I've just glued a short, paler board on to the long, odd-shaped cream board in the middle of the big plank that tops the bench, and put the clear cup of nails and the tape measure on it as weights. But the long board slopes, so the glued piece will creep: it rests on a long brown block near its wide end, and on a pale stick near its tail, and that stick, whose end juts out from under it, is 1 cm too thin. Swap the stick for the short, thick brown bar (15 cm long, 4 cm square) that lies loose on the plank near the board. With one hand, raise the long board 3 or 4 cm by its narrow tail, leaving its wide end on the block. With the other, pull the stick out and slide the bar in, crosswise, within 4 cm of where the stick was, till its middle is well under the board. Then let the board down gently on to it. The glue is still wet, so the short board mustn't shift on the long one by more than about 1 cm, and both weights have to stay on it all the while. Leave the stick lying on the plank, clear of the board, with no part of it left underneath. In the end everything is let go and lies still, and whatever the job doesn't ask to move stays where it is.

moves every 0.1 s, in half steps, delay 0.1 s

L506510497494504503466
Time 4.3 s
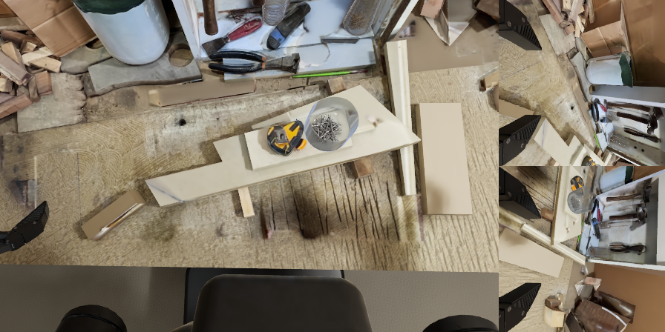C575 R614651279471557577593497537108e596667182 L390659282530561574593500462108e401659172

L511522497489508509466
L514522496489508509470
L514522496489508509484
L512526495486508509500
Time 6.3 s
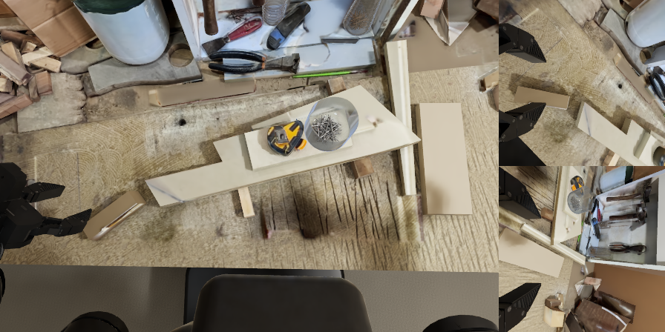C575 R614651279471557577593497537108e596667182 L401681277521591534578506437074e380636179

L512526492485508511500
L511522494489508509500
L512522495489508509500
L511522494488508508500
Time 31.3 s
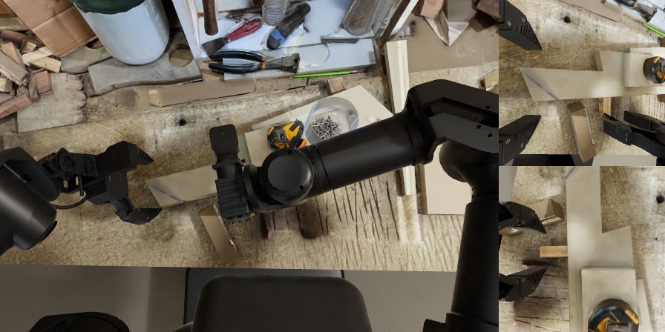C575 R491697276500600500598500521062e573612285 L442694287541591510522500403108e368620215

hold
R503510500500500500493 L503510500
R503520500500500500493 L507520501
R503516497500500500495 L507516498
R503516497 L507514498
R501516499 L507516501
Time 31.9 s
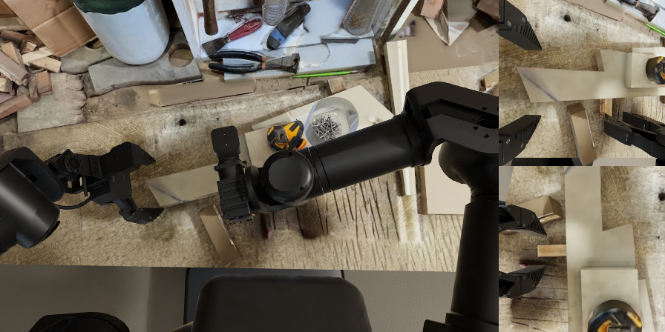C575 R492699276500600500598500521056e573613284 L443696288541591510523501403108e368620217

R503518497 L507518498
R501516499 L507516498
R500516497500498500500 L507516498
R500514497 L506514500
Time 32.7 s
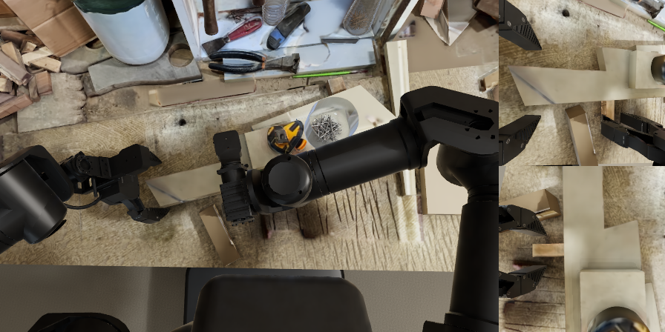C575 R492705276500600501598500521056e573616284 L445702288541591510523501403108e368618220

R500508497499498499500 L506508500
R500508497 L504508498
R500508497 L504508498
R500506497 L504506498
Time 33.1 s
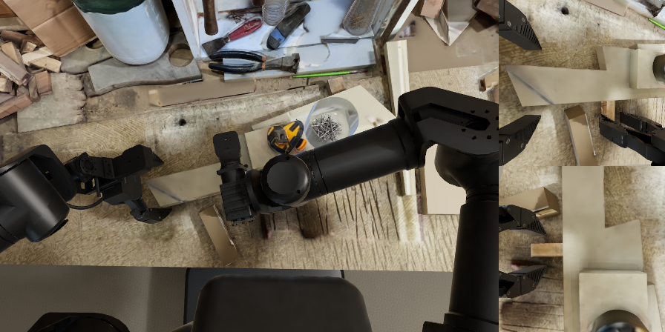C575 R492706276500600500598500522056e572616284 L445703289541591510523501403108e368617222

R500506497 L503504500
R499506499 L501506499
R500506497 L503506497
R500506497 L504506498
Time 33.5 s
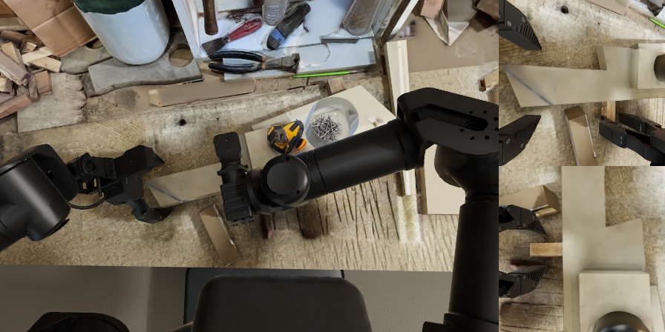C575 R492707276500600500598500522056e572617284 L446704289541591510523501403108e368617223

R500506497 L504506498
R499506499 L501506499
R499506499 L503506497
R500506497 L503506500
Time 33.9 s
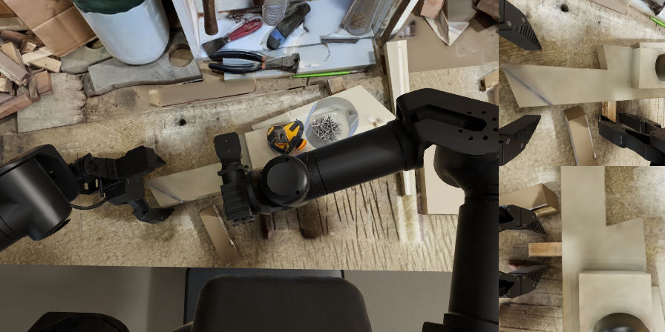C575 R493708276500600500598500522056e572617284 L446705289541591510523501403108e368616224

R500506497 L504506498
R500506497 L504506498
R500506497500498500500 L504504498
R499504499 L501502499499500499460
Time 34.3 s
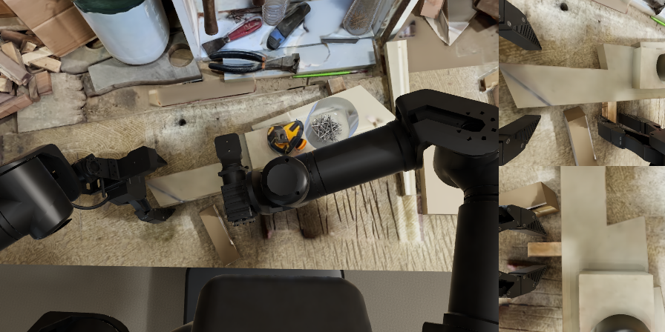C575 R493709276500600500598500522056e572617284 L446706289541591510523501403108e369616225

L501502499499500499460
L500502497500500500460
L500502497500500500460
L501500499500500500460
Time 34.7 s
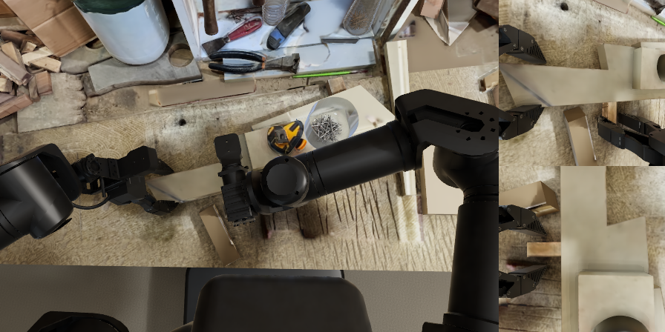C575 R493709276500600500597500523056e572617284 L446706289541591510523500403067e369616225

L501500499500500500460
L500500500500500500460
L500500500500500500460
L500500500500500500460
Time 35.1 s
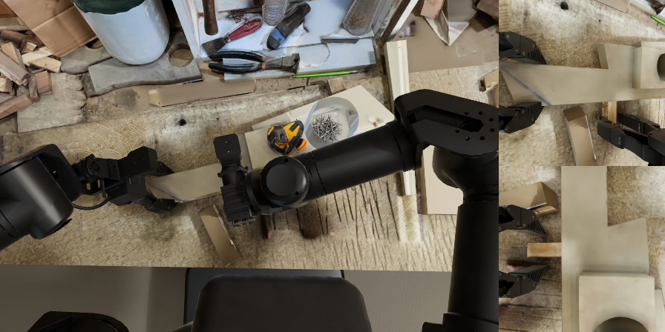C575 R492709276500600500597500523056e572617284 L447706289541591510523500403062e369616225

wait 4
L500498500
L500496500
L500490500500500503490
L500486500
L499482501499500504490
L500480503
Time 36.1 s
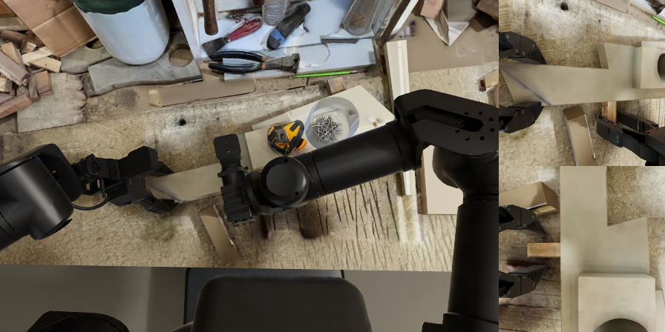C575 R492709276500600500597500523056e572617284 L447705288540591510523500403062e369615225

L500482503499500504490
L500484503
L500486503
L500486503500500503490
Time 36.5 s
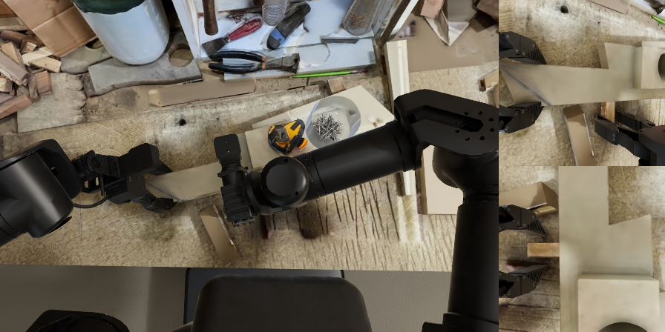C575 R492709276500600500597500523056e572617284 L446702288538592509523500403062e369614226

L501486501
L500488503
R500500500500500500460 L500490503
R500500500500500500460 L500488503499502501490
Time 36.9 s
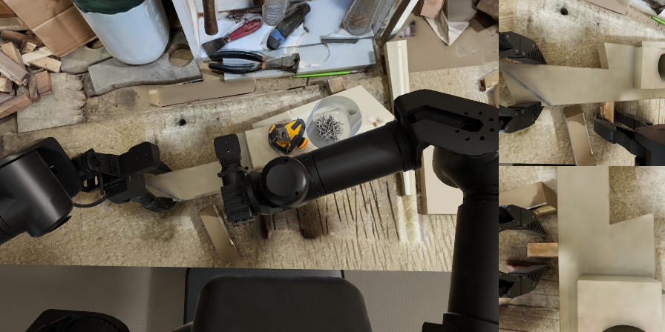C575 R492709276500600500597500523052e572617284 L446701288536593509523500403062e369613227

R500500500500500500460 L501488501
R500500500500500500471 L503490500
R500500500500500500474 L501490499
R500500500500500500474e504508498 L501490499499500501490
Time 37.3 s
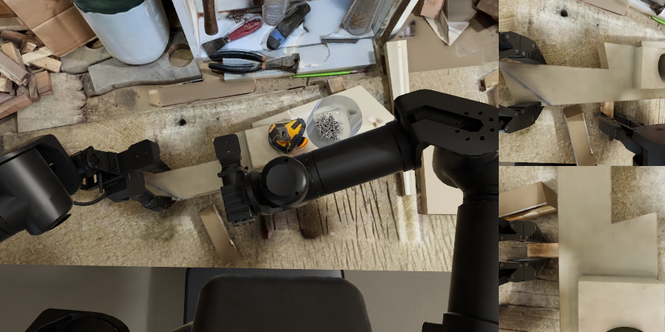C575 R492709276500600500597500523026e572618284 L446699289535593508523500403062e369613228

R500500500500500500474e504508498 L503492497
L503492500
L501492501
L501490501
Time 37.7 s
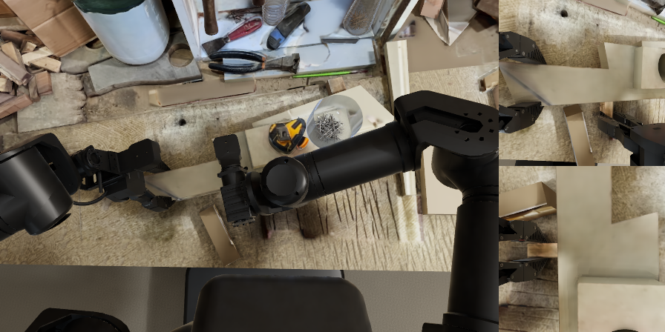C575 R492709276500600500597500523026e572618284 L446698288535593508523500403061e369612228

L501490501501500501490
L503490500
L501492501
L501492501499500501490
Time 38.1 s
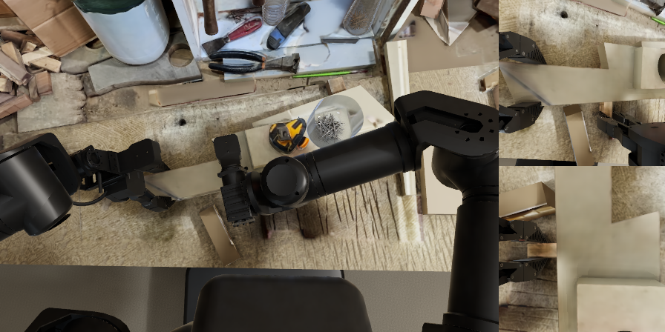C575 R492709276500600500597500523026e572618284 L446697288534594508523500403061e369612228

L501490501
L500492503
L500494503
L500496503
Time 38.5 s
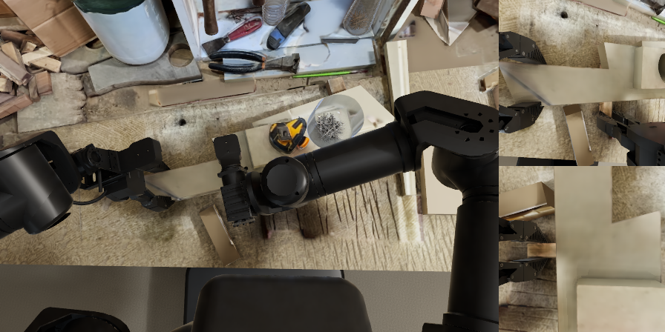C575 R492709276500600500597500523026e572618284 L446697288533594508523500403061e369611229

L501496501
L501496501
L500496503
L500496503
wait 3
R504496487500502500490
R507494477500504500490
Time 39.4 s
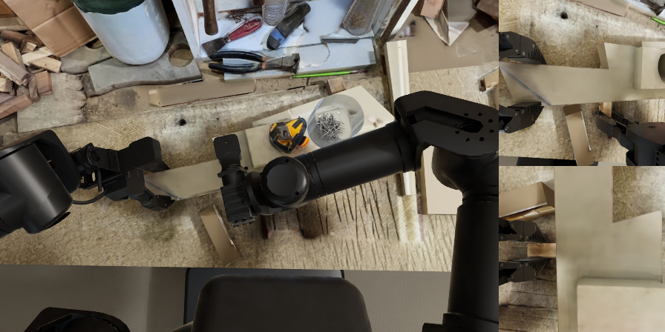C575 R493709276500600500597500522026e572619284 L446696288533594508523500403061e369611229

R504492469500504500490
R503494476500504500490
R507496474500506503490
R511498472500508503490
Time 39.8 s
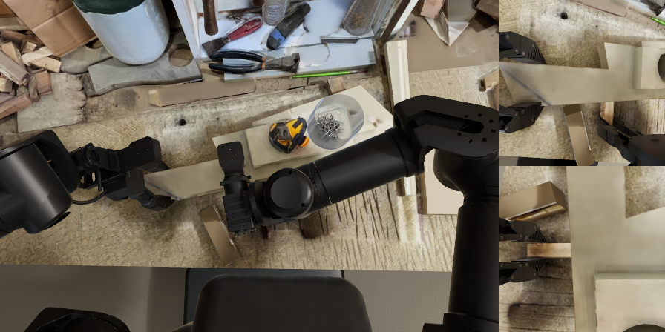C575 R494708271500600500598500518026e573619284 L446696288533594508523500403061e369611229

R515498468500510500490e506496500
R510498474500508500490e499492501
R510498480500512500490
R512498484500520500490
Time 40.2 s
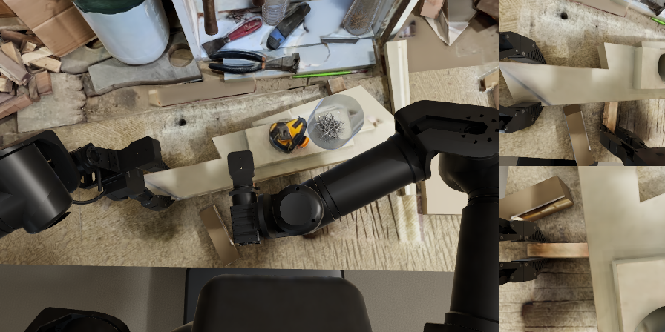C575 R497708267500600501599500511026e575620283 L446696289533594508523500403061e369611229

R517500481500530500490
R519500479499536501490
R521500476497536500490e501504499
R520500478499536501490e496498502
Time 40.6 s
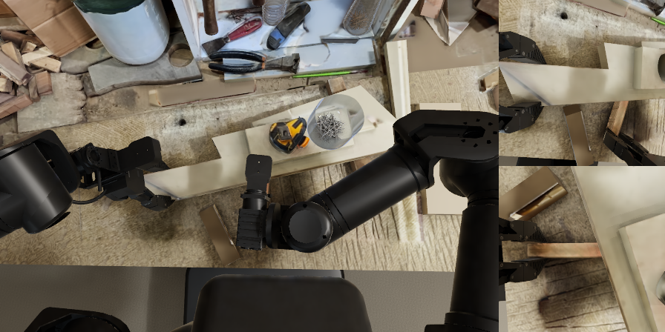C575 R500708264500600500599500487026e576623282 L446696289533594508523500403061e369611229

R512498487501520501490
R512498487500516500490
R514498488500522500490
R515500484500522500490
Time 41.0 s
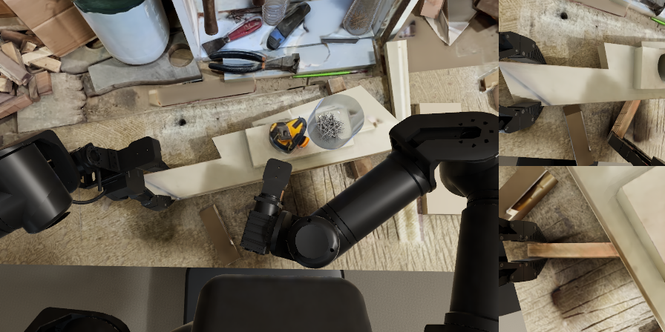C575 R504708262500600501595500469026e576623282 L446696289533594508523500403061e369611229

R509500487499512501490
R508500488499512501490
R511498491500516500490e492496503
R511498488500516500490e489496503
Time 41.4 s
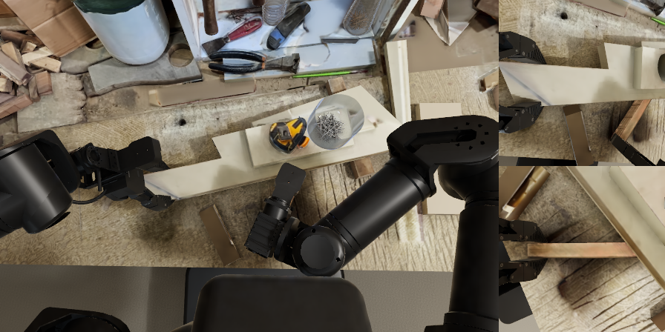C575 R506708260500600500590500457026e576625282 L446696289533594508523500403061e369611229

R508496491500514500490
R507498493500510500490
R507500490500510500490
R507500490500510500490
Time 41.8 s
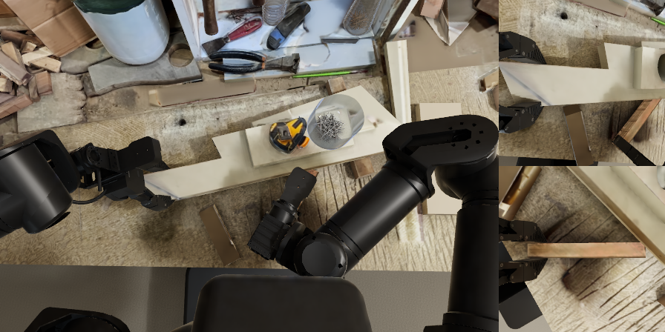C575 R509708259501600500585499448026e575625282 L446696289533594508523500403061e369611229

R507500490499508501490
R504498493500508503490
R504498496501508501490
R503500494500506500490
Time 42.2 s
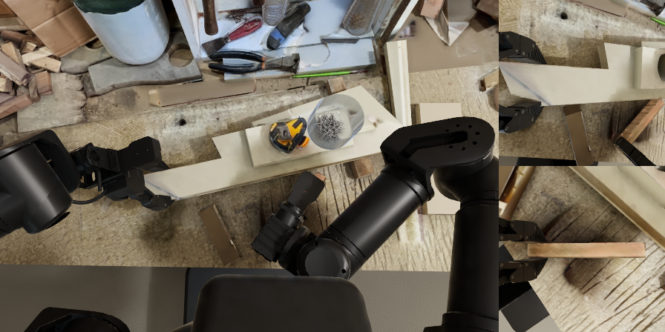C575 R510708258500600500581500442026e575627282 L446696289533594508523500403061e369611229

R501500493500506500490
R503498494
R503498494500504500490
R503500494500506500490
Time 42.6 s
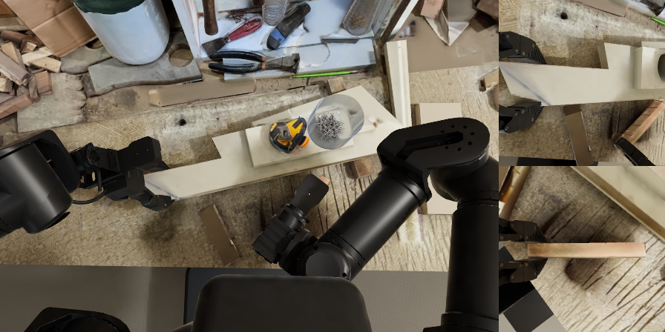C575 R511708257501600500578500438026e574627282 L446696289533594508523500403061e369611229

R503500494499506501490
R503500494499506501490
R501498496501506501490
R498500496
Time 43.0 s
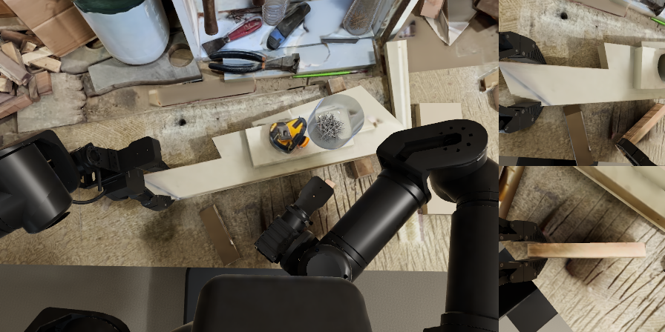C575 R512708256501600500575499434026e574628281 L446696289533594508523500403061e369611229

R498502496
R499504499
R499504499
R500504500
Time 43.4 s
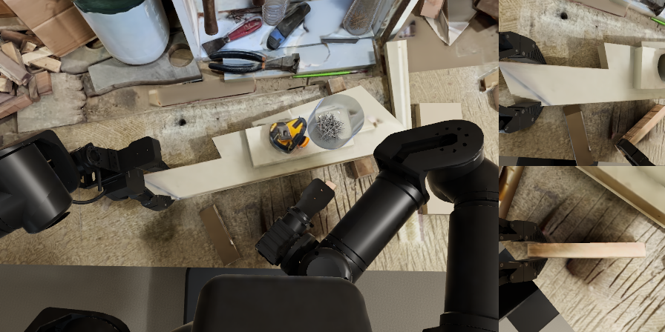C575 R512709256501600500575500434026e573629281 L446696289533594508523500403061e369611229

R500502500500500500529
R500500500500500500529
R499500501500500500525
R499500501500500500511
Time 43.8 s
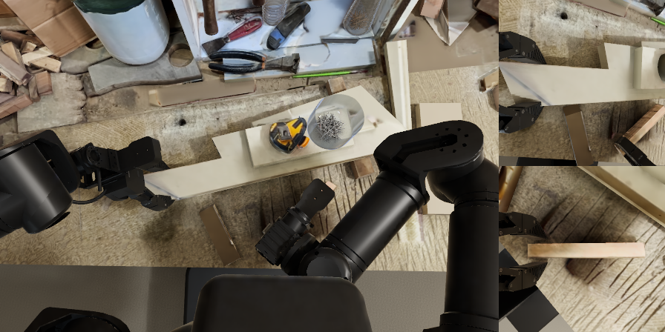C575 R512709256501600500575500434047e573629281 L446696289533594508523500403061e369611229

hold
hold
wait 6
R500468500
R499434499
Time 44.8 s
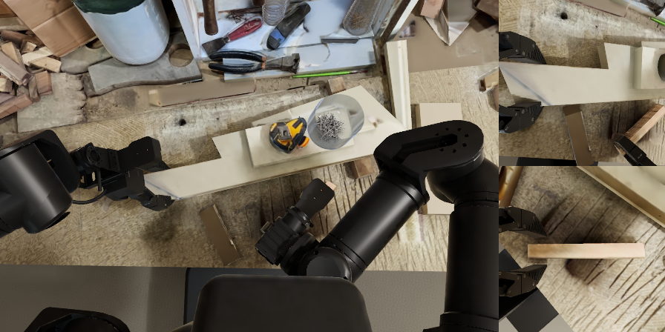C575 R512708256501600500575499434053e573628281 L446696289533594508523500403061e369611229

R484438499500486503512
R473462497500474503512
R473482494499470501510
R470492495499468501500
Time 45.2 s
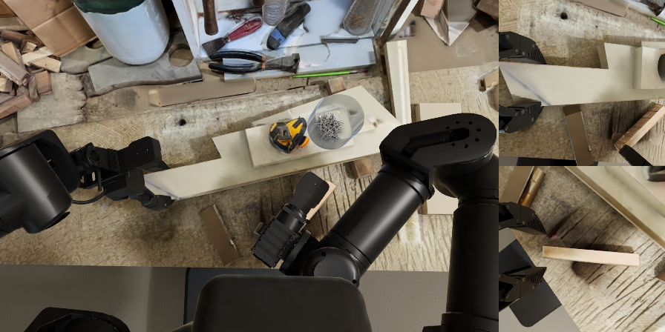C575 R509699254500600498582499443063e573624283 L446696289533594508523500403061e369611229

R479498497499476501500e490476508
R476500497499476501500e488474508
R473496500500472500500
R477498498500476500500
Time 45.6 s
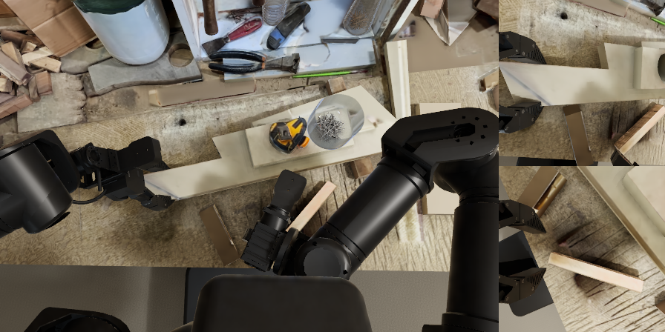C575 R504698253500600497592498461065e572621284 L446696289533594508523500403061e369611229

R476498497499476501500
R473500494497472500500
R477500498499476501500
R477498498499476501500
